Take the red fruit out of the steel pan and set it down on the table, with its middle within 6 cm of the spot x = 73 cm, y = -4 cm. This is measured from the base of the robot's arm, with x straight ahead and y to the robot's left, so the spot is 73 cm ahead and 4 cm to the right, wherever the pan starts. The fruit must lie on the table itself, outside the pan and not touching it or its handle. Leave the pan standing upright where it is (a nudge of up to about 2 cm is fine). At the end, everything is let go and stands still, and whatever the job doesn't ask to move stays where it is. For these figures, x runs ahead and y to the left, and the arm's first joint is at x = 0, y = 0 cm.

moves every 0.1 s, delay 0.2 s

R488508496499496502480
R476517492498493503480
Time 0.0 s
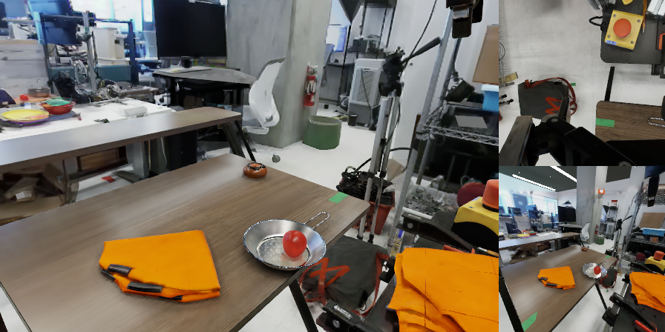C522 R581498381530595508441525423088e620396278

R473519491498492504483
R468523489497491504494
R465525489497490505500
R462528488497490505500
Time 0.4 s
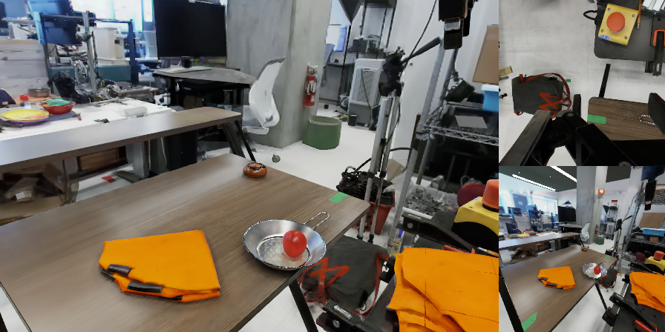C522 R577501379528596508444524421068e619395279

R471521491497492504500
R471522490497492504500
R468523490497492505500
R464527489497491506500
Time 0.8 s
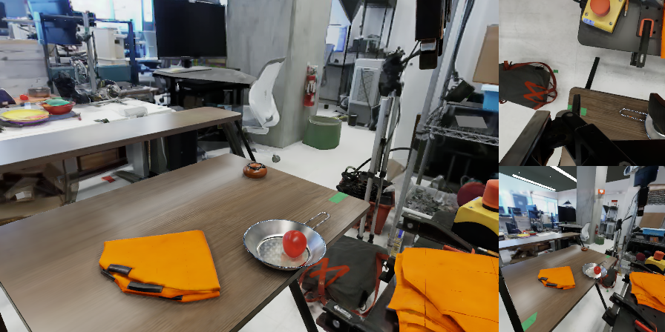C522 R567509376524597508451520415069e616395282

R472521491497493504500
R471523491497492504500
R469524491497491505500
R464528489497490505500
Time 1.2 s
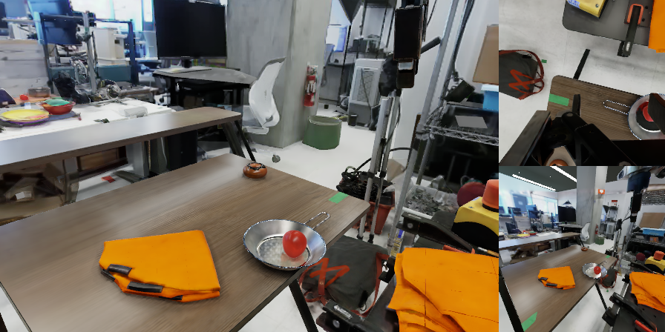C522 R558516373520598508456516411069e612395286

R472522491497493504500
R472524491497493504500
R470526491497492505500
R465529490497490505500
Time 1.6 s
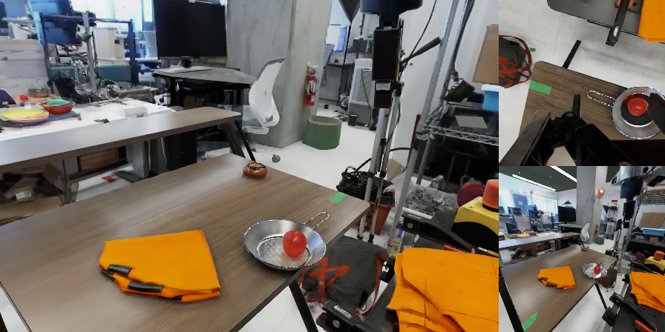C522 R550523370517598507462513408069e608396289

R473523492498492504500
R472525492497492504500
R470527493497492505500
R466531492497491505500
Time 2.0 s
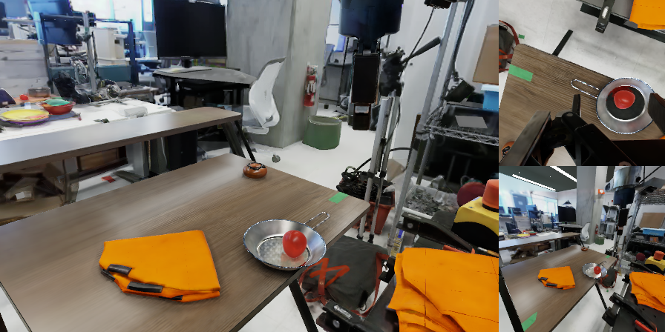C522 R542531367513599506470509405069e602397294

R473524495498493504500
R473527495498493504500
R471530496497492504500
R468534495497491505500
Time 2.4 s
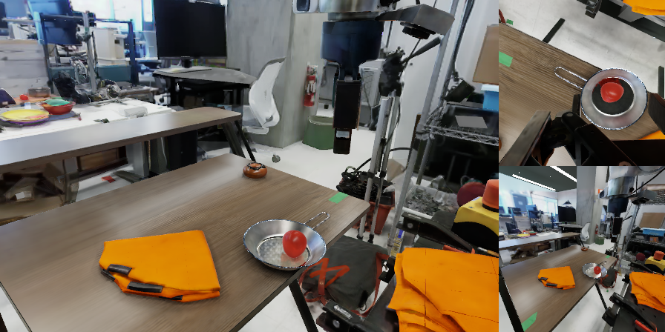C522 R536538364509599504476506403069e597399298

R474527498497493504500
R477528499498493504500
R479527500498492504500
R481526500498492504500
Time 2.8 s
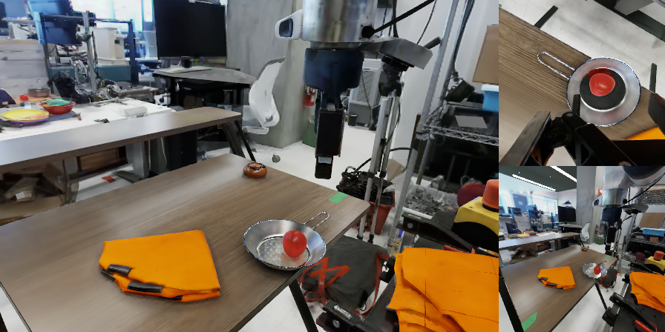C522 R529548361505600502483503402069e589402303

R482524500498493504500
R485520501498495503500
R488516503499497503500
R490513504499498502500
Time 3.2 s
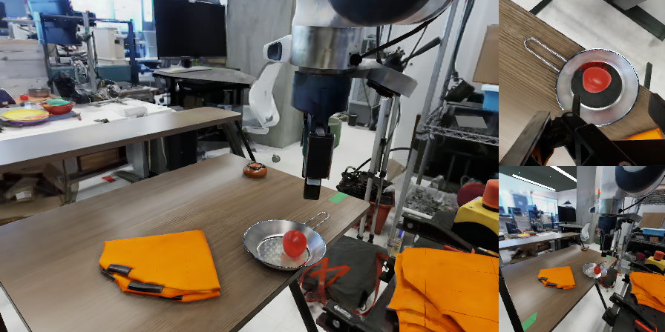C522 R525555360503600501489501401069e585406307

R492511505
R493510504
R493510504
R493510504
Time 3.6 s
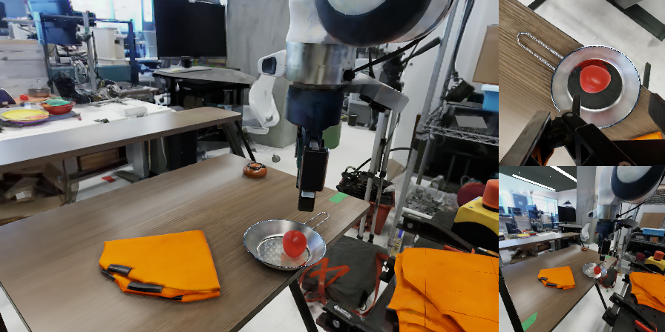C522 R523560359503600500491500400069e581408310

R493508504
R494505504
R494502504
R495500504
